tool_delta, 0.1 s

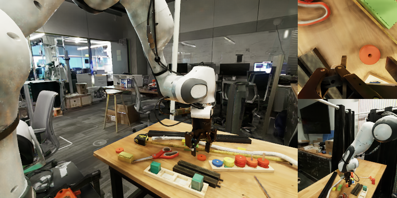R 202 355 608, -1 100 0, 92 1 38, 61. Camera 387, 0 20 98, 100 2 0

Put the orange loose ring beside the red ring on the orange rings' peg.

R503509514499499503501
